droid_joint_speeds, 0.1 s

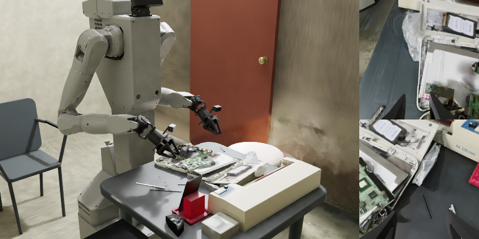R joints 18 -17 14 122 3 -43 15, 461 -107 134, 72 38 -58, 51 -85 9, 56. L joints -34 2 3 -129 15 39 -7, 403 241 130, 83 0 -56, 9 -99 13, 26. Camera 1668 -1191 894, -69 64 -34, 68 74 0

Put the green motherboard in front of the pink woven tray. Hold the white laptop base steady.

[-0.42, -0.20, 0.39, -0.17, 0.09, -0.21, 0.33, 0.37, -0.05, -0.08, 0.06, -0.02, 0.15, 0.22, 0.00, 0.71]
